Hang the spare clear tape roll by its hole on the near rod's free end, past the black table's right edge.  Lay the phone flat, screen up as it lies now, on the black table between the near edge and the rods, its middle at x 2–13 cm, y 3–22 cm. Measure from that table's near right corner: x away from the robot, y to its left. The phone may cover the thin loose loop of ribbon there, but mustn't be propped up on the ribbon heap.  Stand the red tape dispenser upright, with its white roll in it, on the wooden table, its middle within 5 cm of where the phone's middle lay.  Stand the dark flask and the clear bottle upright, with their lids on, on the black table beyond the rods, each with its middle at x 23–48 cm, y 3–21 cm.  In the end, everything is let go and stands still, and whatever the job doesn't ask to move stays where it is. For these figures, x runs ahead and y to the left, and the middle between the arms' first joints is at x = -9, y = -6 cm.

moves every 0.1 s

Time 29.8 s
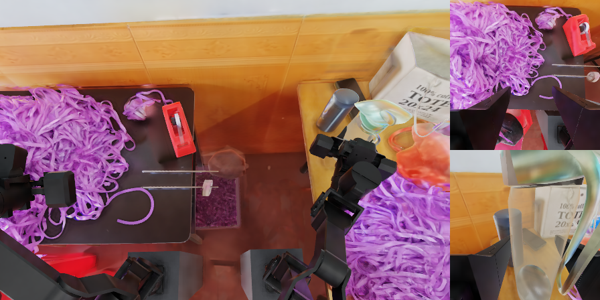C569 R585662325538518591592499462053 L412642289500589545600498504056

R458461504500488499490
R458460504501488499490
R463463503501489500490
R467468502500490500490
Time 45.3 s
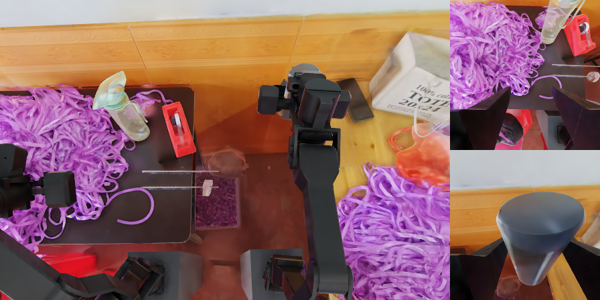C569 R544641348505541591600499496062 L412642289500589545600498504056

R428503509500481500490
R415504504500478500490
R405504498500475500490
R399505489500474500490
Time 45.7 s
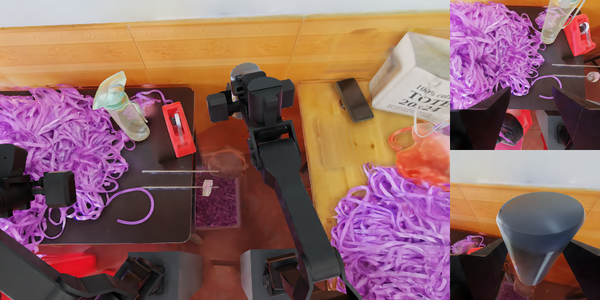C569 R509643349476541588596499527062 L412642289500589545600498504056

R397505478500473500490
R399505468500474500490
R406505461501475500490
R416505456501477500490
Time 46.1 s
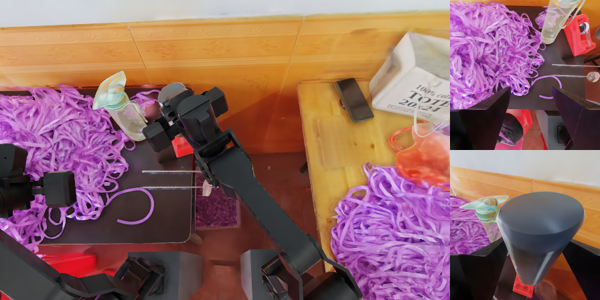C569 R469645335446540574580499560062 L412642289500589545600498504056

R429506455500479500490
R442504459500483500490
R459503468500487500490
R476502480500492500490
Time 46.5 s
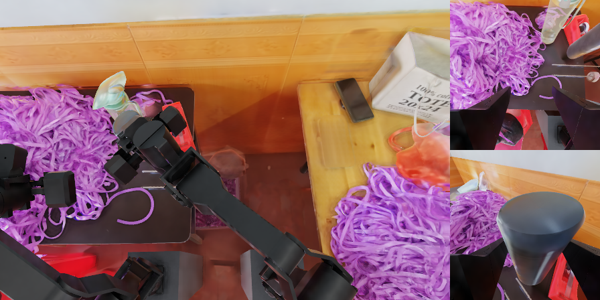C569 R449646320431540560566499576062 L412642289500589545600498504056

R491501492
hold
hold
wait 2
R499506502
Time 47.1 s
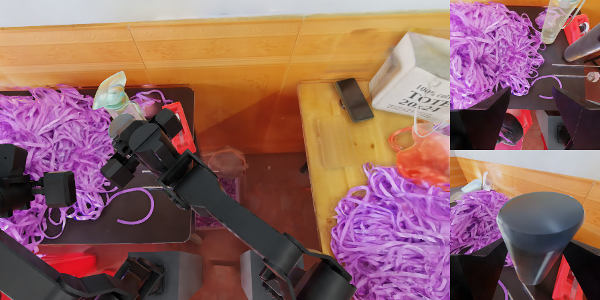C569 R447646319430540559564499577062 L412642289500589545600498504056

R497511503
R497516504
R495516504
R495514504
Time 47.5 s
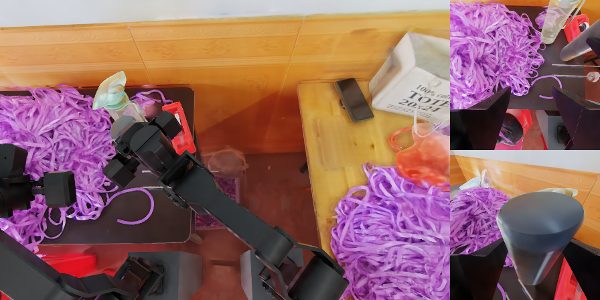C569 R446652321430540559564499576062 L412642289500589545600498504056

R496513504
R497514503
R497515503
R496516503
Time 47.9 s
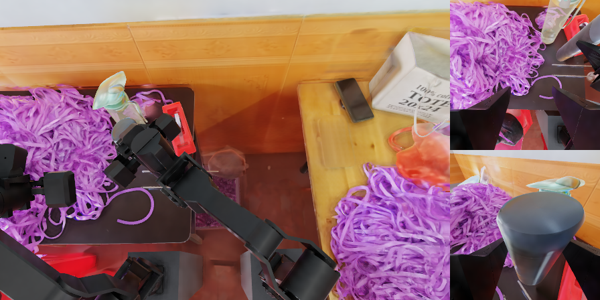C569 R444657322430540559564499576062 L412642289500589545600498504056

R496515504
R496514504
R496514503
R496513504
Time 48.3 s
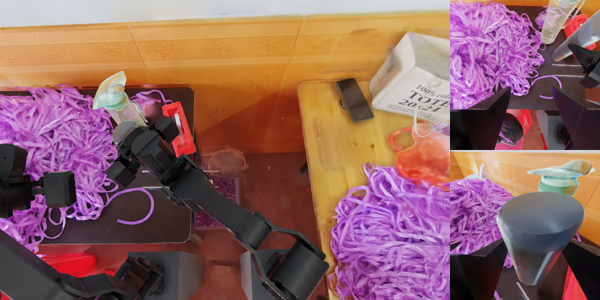C569 R443663324430540559564499576062 L412642289500589545600498504056

R495513505
R494513505
R494514504
R494514505
